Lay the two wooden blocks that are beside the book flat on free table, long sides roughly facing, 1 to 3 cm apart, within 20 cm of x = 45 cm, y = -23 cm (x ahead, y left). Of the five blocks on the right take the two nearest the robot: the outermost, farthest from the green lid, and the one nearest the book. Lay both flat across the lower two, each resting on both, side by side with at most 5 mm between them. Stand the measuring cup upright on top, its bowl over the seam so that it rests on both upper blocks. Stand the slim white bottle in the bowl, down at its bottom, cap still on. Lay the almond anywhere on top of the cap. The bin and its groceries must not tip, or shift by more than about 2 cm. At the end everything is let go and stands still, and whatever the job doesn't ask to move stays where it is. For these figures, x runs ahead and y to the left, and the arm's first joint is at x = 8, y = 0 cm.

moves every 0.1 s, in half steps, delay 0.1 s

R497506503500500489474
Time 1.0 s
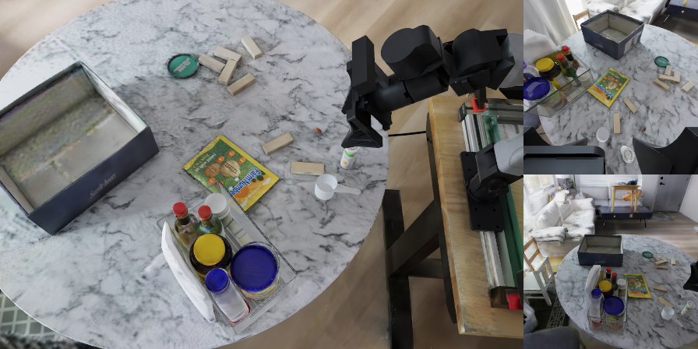C562 R537670362426567507510501600074

R493514508498500481474
R483546510498498472488
R478582514499498468508
R483600516497498464500
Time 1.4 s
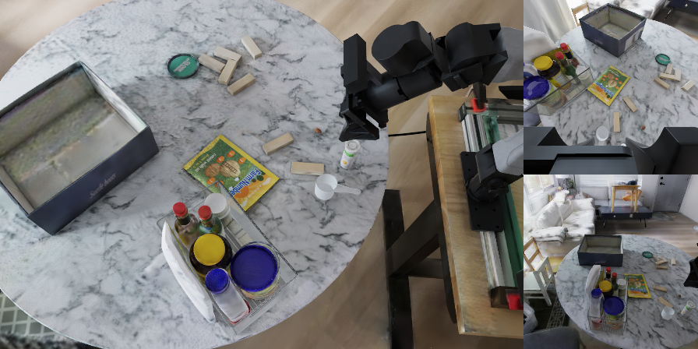C562 R536671362431572507509500600049

R486602517496498467500
R488600517497498469500
R485602516495498469500
R492576510496500477500
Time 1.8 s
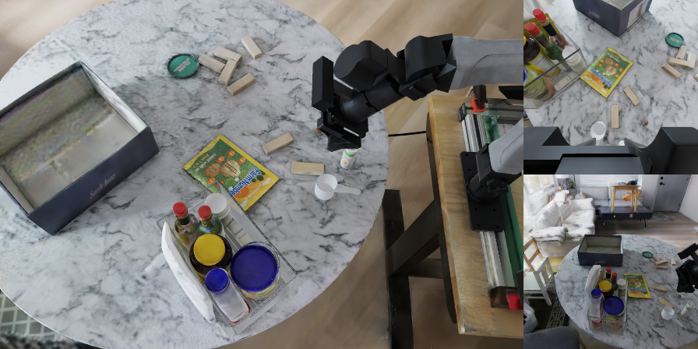C562 R533685365443582506509499600047

R492578512496500477500
R489580514496500477500
R488594517497500475500
R492580512496500477500
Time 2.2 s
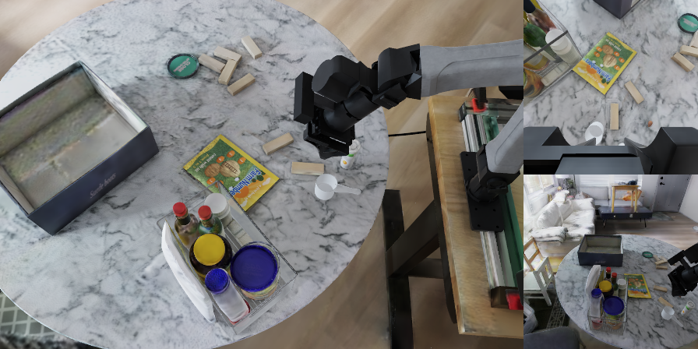C562 R531696366452588505508499600047

R494564511496500482500
R492554512498500486500
R492554512498500486500
R496552511498500486500
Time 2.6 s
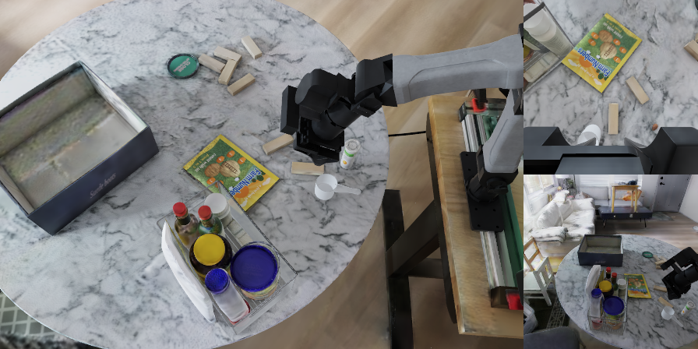C562 R529704367460591504508499600047

R498548510498500486500
R498540510497500488500
R498538510498500490500
R500536509498500490500
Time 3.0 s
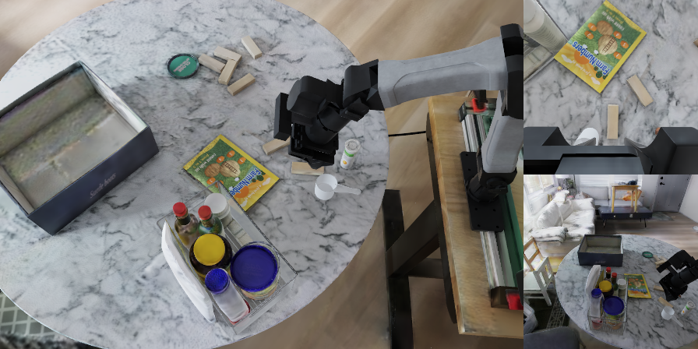C562 R528709368464593504507499600047

R499538507498502490500
R499538507498502490500
R501532508498502490500
R503526507499502492500
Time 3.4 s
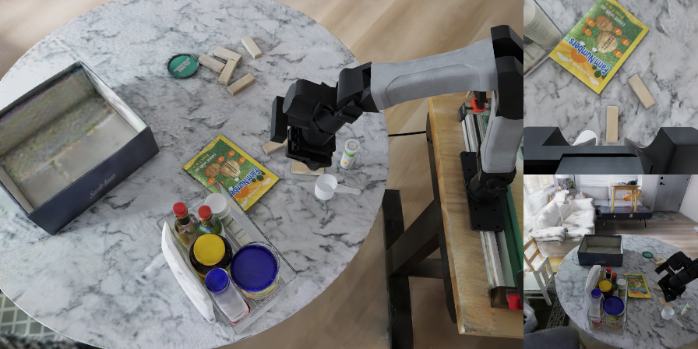C562 R528712368466594503507499600047

R503522507498502495500
R505522506497502493500
R505522506497502493500
R504522505497502493500
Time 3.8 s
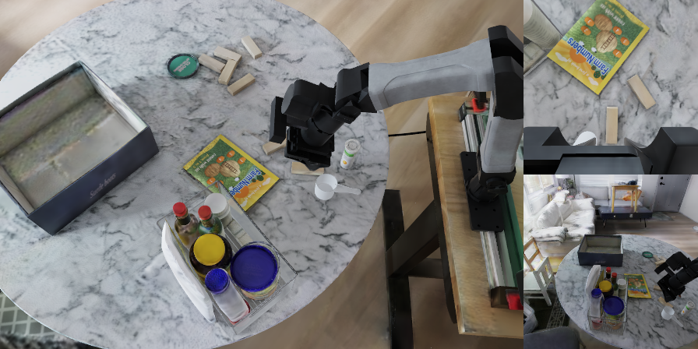C562 R527712369466594503507499600047

R508520503498500495500
R506512499
R504506498
R504506498
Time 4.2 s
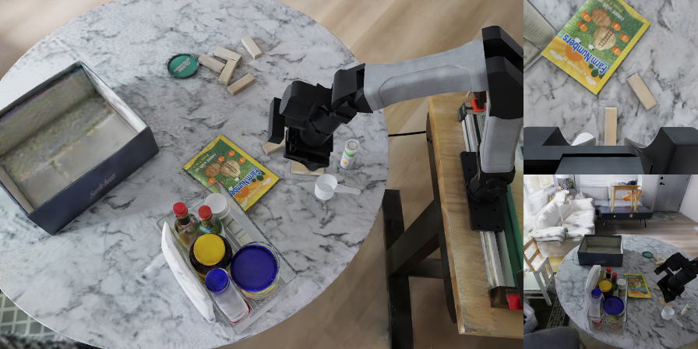C562 R527714369468595503507500600047

R504506500
R504504500
R504504500
R504504500
R504504500
R504504500
R504504498
R504504500
R502502499
R502502499
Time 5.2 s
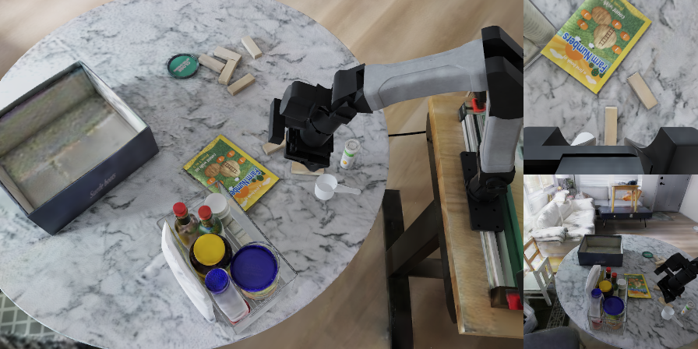C562 R528714369468595502507500600047

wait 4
R496504500
R494510501
R489522500502502499500
R487530501
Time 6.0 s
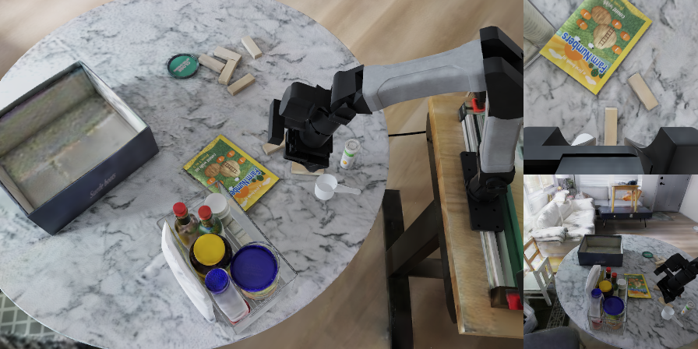C562 R527716369468595502507500600047

R491526500
R493522499499504498500
R493518499
R491518500
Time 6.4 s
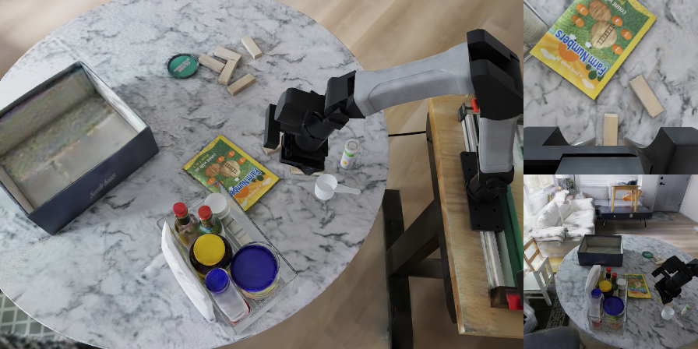C562 R525720369468595502507500600047

R493518499
R493518499
R493516499
R491514500
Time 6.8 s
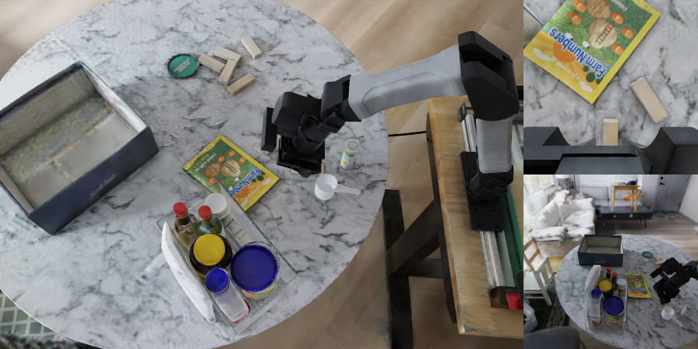C562 R524723370469595502507500600047

R496510500
R497504499
hold
hold
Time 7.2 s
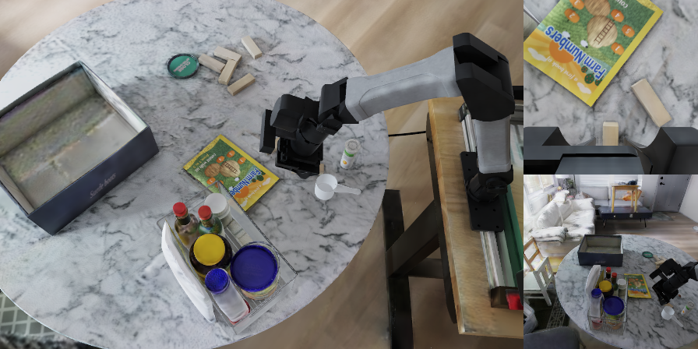C562 R524724370469595502508500600047

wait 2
R497500499502504499495
R497498499502502499495
R497498499500502500491
R496498500500500500491
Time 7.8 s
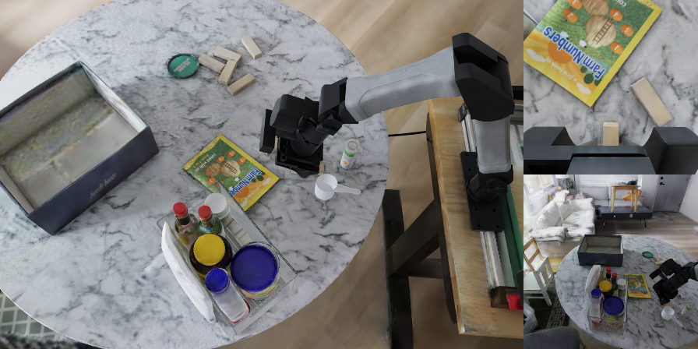C562 R524725369469595502509501600039

R496496500503500501491
R496496500503500501491
R496496502501500502491
R496496502501500502491
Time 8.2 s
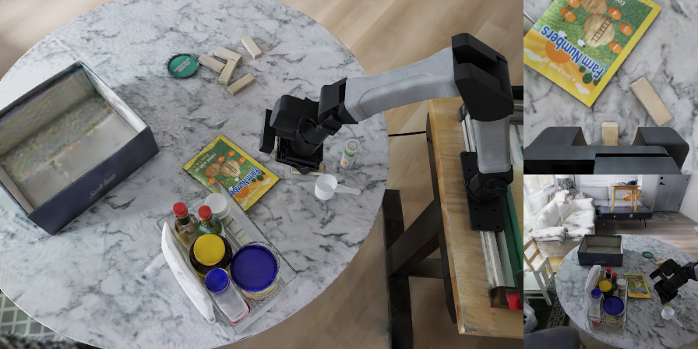C562 R524725370469595503510500600022

R496496500501500502495
R496496500501500502495
R492476501501500506495
R487454501501500513505
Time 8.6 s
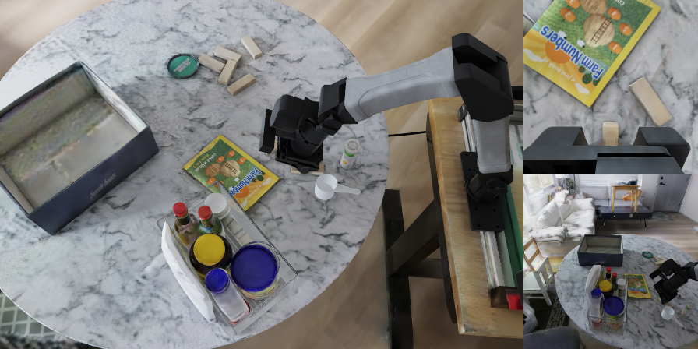C562 R524725370469595503510500600021

R487434501504498518500
R490414502504498523500
R496410530504488518500
R508422556505476511500
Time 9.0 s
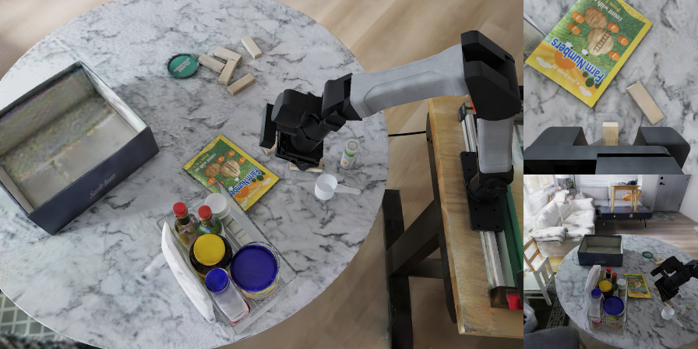C562 R523719370465594504510500600021

R507444563503472507500
R508458575503468507500
R505464574503464507500
R506470576503462507500
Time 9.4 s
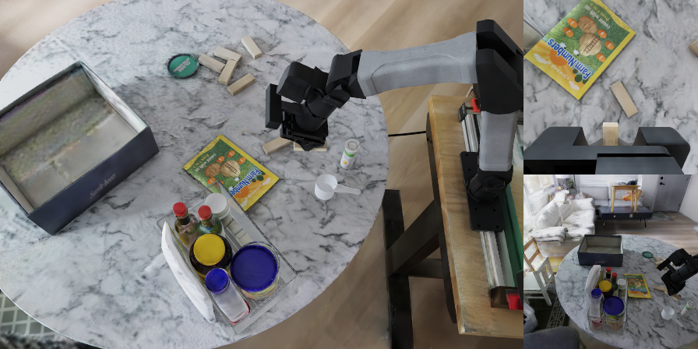C562 R525714379465594503502498600021

R508480580502462505500
R510492581502462504500
R510502579501462502500
R511508578500462500500
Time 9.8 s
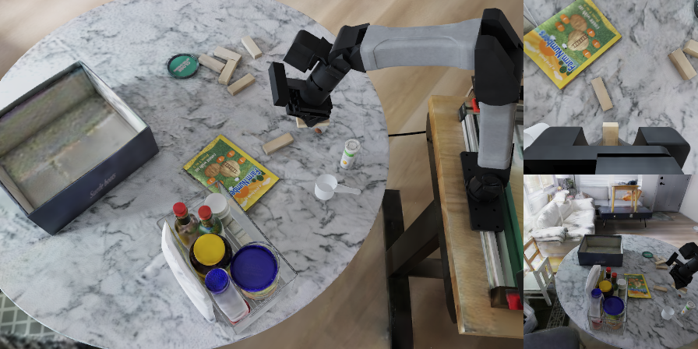C562 R527710395464593499487496599021

R510506579501462502500
R508504580502462504500
R509502582503462503500
R509504584503462503500
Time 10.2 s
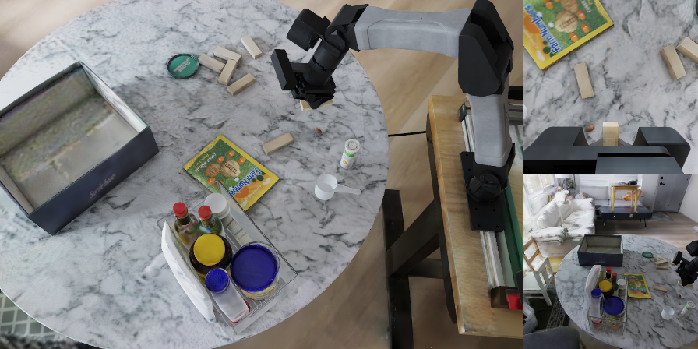C562 R530711409467594494473497596021

R509506582503462503500
R509510582502462504500
R508514580502462504500
R505516574502464504500
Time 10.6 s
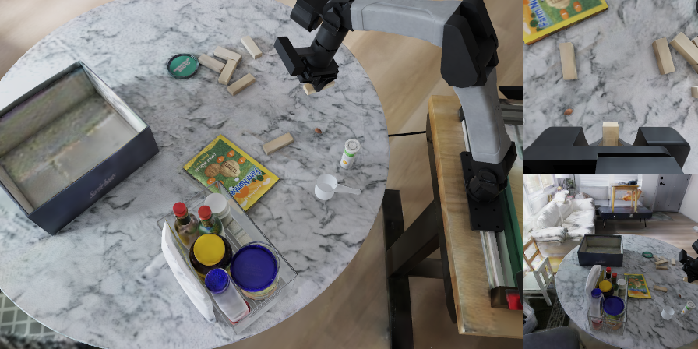C562 R533713422470595490460497591021

R502514554502470504500
R498522534502476504500
R497528517499480503500
R496534511496484502500
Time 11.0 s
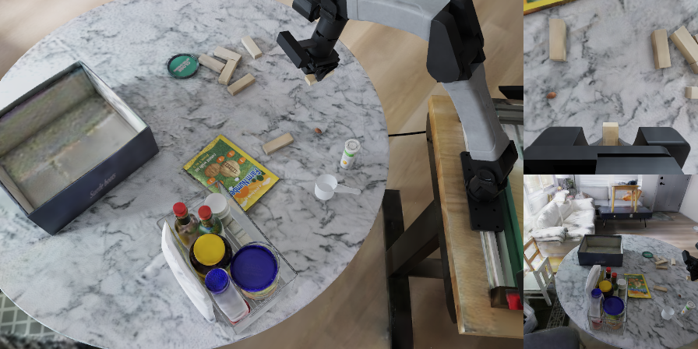C562 R534715431472595488449496586021

R498534510494488501500
R500526511496492500500
R500520509496494502500
R501518508496494502500
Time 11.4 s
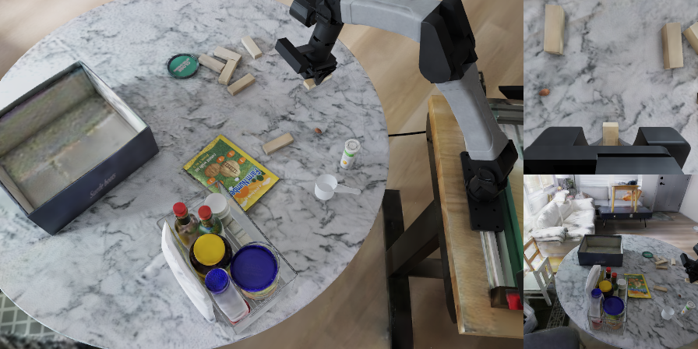C562 R534721432474596485445498583021

R501518508496494502500
R501520508496494502500
R501516508496494502500
R501510506496496502500
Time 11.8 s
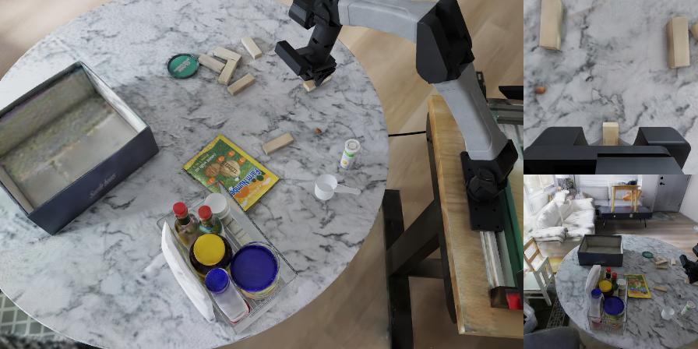C562 R534723433476596484443499582021

R500504504
R502502504
R501504502
R501504502
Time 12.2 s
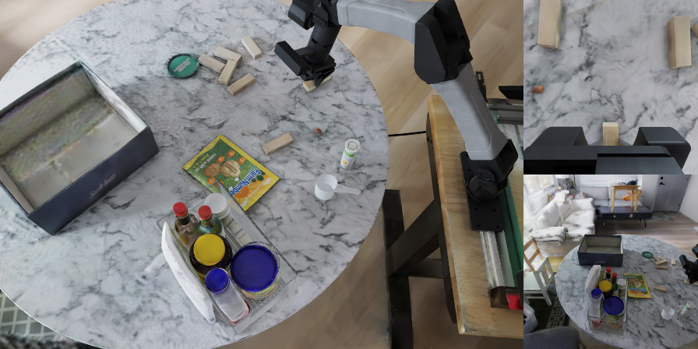C562 R534723433476596484443499582021

R501504502
hold
hold
hold
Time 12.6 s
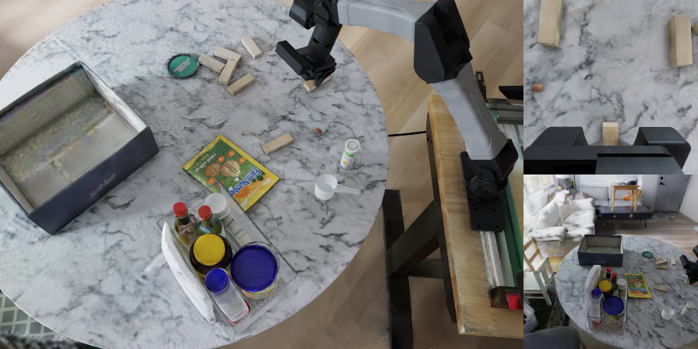C562 R534724433475595483442500582021

hold
hold
hold
R500500500500500500521
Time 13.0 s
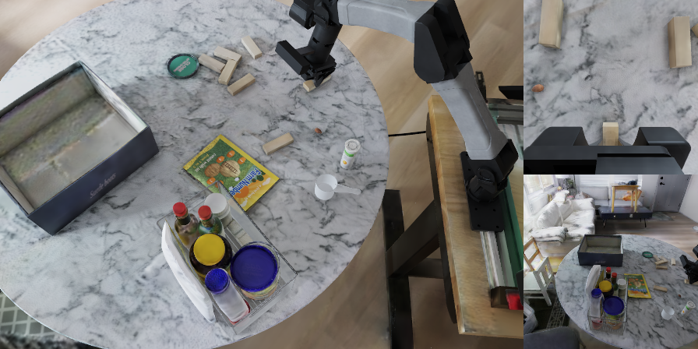C562 R534724433475595482442500581021

R500500500500500500521
R502500499500500500513
hold
hold
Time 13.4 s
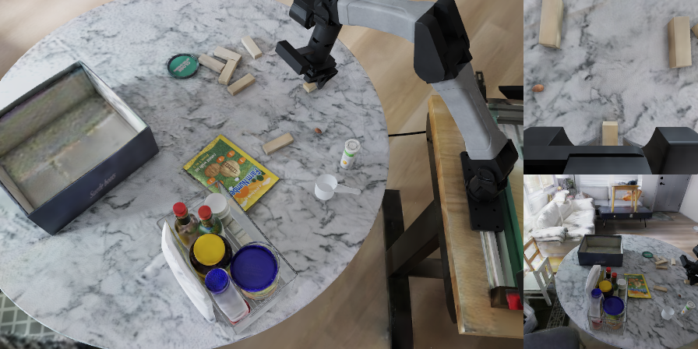C562 R534724433475595482442500581042

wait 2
R499480503503500503500
R495460504506500508500
R495436504509500511500
R495414504511500515500
R485410476504502523500
R475418445495504528500
R470436424486506528500
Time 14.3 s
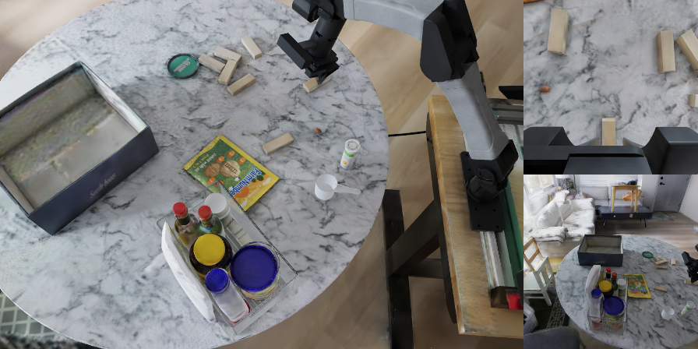C562 R533717433469594484442494581042

R467460407478506525500
R462474397478506525500
R461480390476506524500
R476474412481506517500
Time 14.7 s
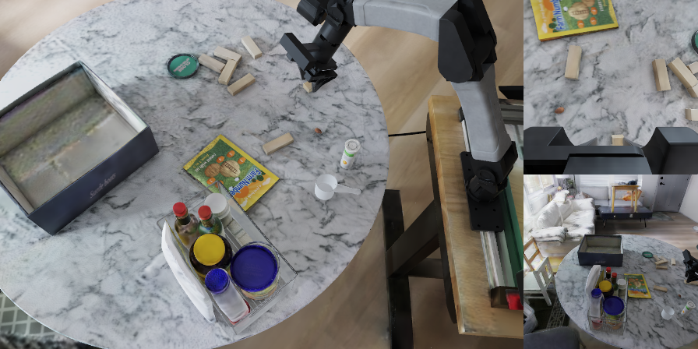C562 R528715422456587478445493583042

R475472415481506517506
R472474414483508521506
R472478405481506522500
R481478414482504515500
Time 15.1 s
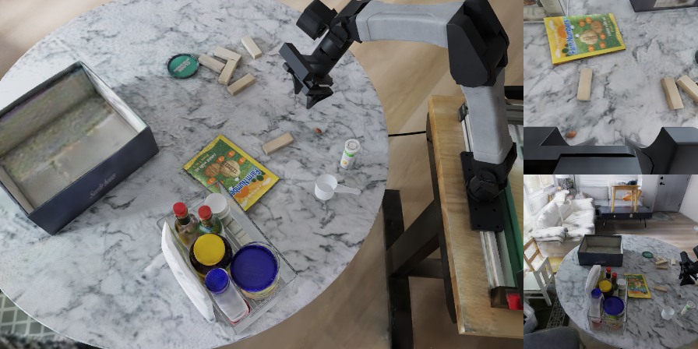C562 R524716411447581473448494585048

R485478423483504512500
R486478436486506513500
R489476441488506512500
R490476445489504509500
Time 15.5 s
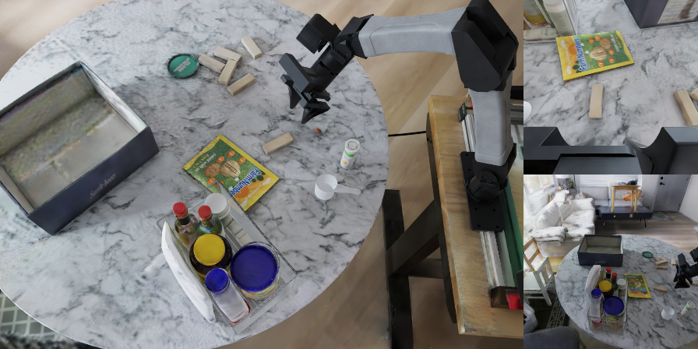C562 R520717402442575469450497586048

R491476451490504507500
R492476458493502508500
R494476463493502508500
R495476465494502507500
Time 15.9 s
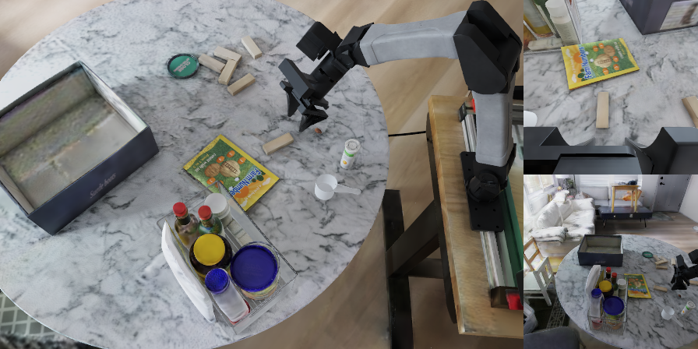C562 R519717397439572466451499587048

R495476465494502507500
R494476463496502506500
R497476469496500506500
R500474476
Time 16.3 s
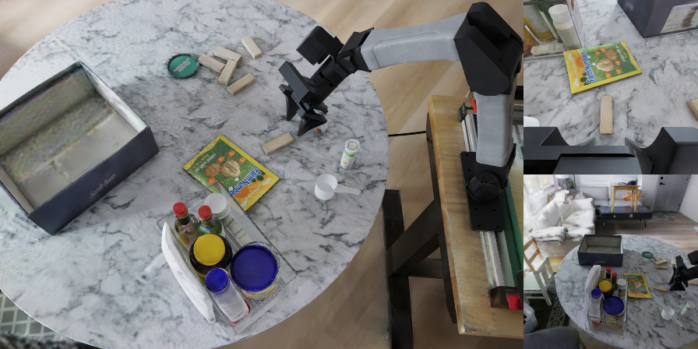C562 R518718394438570465452501588048

R501474482
R500474485
R500474485
R500474485
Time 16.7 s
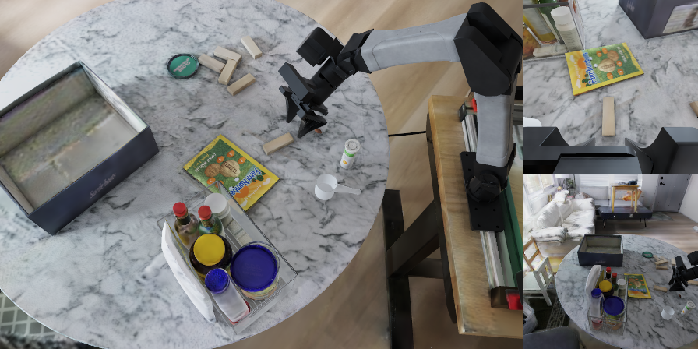C562 R518718393437569464452502588048

R499478487
R499488492
R500498496
R502504499
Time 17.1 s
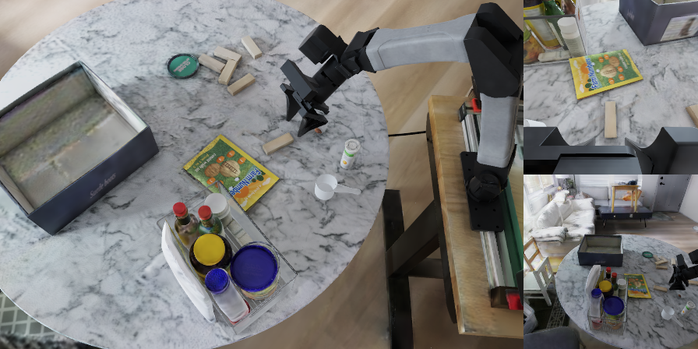C562 R518714391436568465452500588048

hold
hold
R497508497
R491512495
R480524489
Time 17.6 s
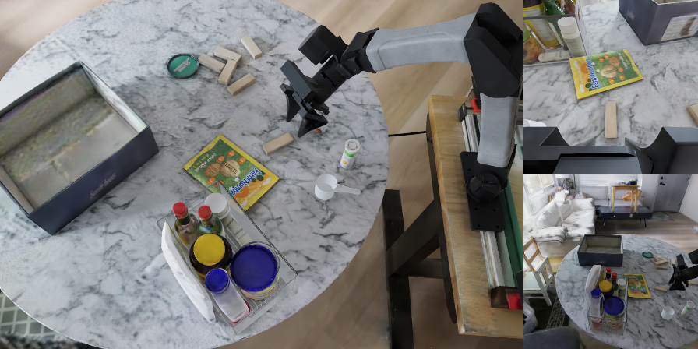C562 R517714391436568465452500588048

R474536486
R482540489499502494500
R487552491498502490500
R488554497498504490500
